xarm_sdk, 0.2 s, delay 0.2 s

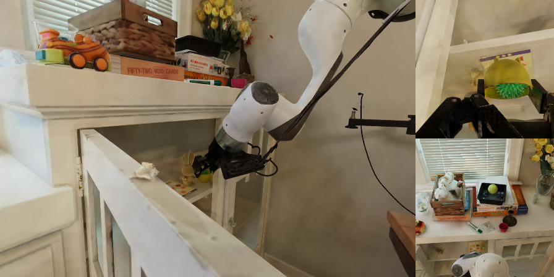R 667 -126 -278, 56 -34 -76, 49 87 -3, 56. Camera 383 491 -33, 40 -89 -19, -91 -42 5
arm.set_servo_cartesian([666.9, -126.3, -278.3, -177.4, 40.7, 152.5])
arm.set_gripper_position(537)

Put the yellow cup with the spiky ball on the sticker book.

arm.set_servo_cartesian([768.4, -142.4, -335.9, -180.1, 42.9, 154.6])
arm.set_gripper_position(154)
